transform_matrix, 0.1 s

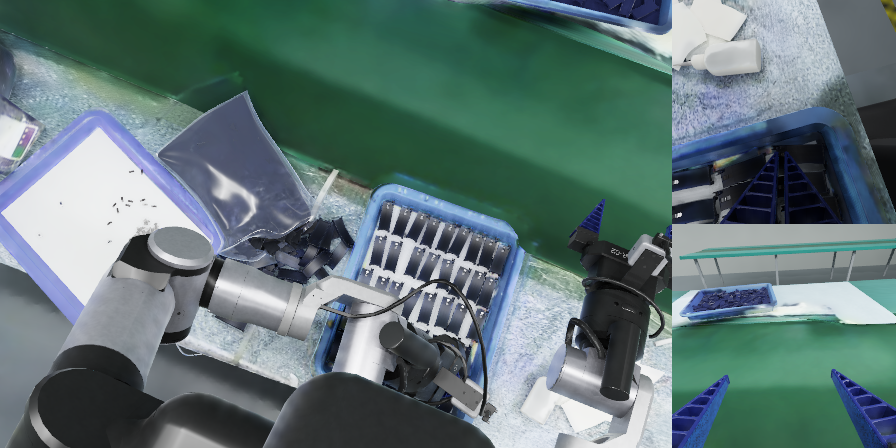R 543 -301 137, 97 -1 -24, -1 -100 -1, 103. L 212 -152 25, -3 -61 -79, -97 21 -12, 8. Camera 135 22 1155, 22 9 -97, 38 -93 0
right matrix: 0.244 -0.013 0.970 0.543 -0.012 -1.000 -0.010 -0.301 0.970 -0.010 -0.244 0.137; gripper: 0.103
left matrix: -0.240 -0.970 -0.031 0.212 -0.762 0.208 -0.614 -0.152 0.602 -0.124 -0.789 0.025; gripper: 0.008

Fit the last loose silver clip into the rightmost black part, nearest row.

right matrix: 0.244 -0.014 0.970 0.543 -0.013 -1.000 -0.011 -0.301 0.970 -0.010 -0.244 0.137
left matrix: -0.239 -0.970 -0.032 0.212 -0.762 0.208 -0.613 -0.152 0.602 -0.122 -0.789 0.020; gripper: 0.003
